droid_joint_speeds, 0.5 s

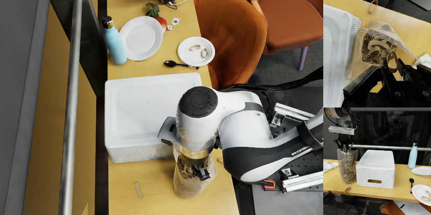R joints 6 15 7 -115 7 128 -16, 564 147 225, -8 11 -99, -41 90 14, 27. Camera 640 332 985, 4 -44 -90, -100 -6 -1

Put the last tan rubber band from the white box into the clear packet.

[0.00, -0.01, 0.00, -0.01, 0.01, 0.01, -0.01, 0.53]
